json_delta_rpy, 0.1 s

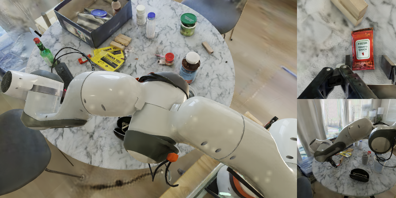R 670 245 11, -6 -46 -88, -99 13 0, 55. Camera 163 288 844, 34 -29 -89, -65 -76 0

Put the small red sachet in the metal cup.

{"arm": {"position": {"x": -0.3, "y": 0.1, "z": -1.7}, "rotation": {"roll": -0.1, "pitch": 0.1, "yaw": 0.0}, "grip": 0.57}}
